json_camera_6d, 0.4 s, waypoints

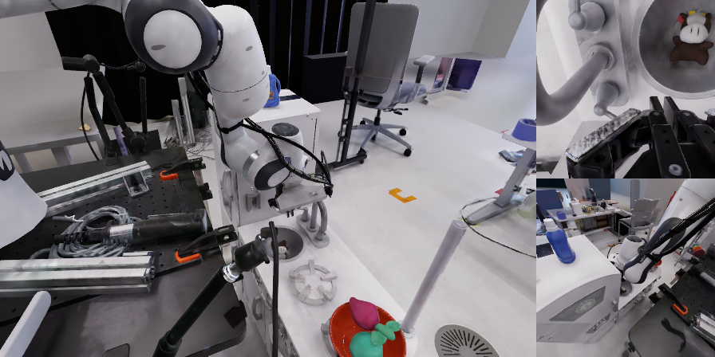R 71 113 948, 9 69 72, -95 29 -15, 9. Camera 701, 0 -83 -55
{"arm": {"position": [0.071, 0.113, 0.948], "rotation": [0.312, 0.668, -0.675, -0.946, 0.286, -0.155], "gripper": 0.009}}

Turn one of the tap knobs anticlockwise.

{"arm": {"position": [0.094, 0.081, 0.969], "rotation": [0.435, 0.664, -0.608, -0.875, 0.470, -0.113], "gripper": 0.000}}
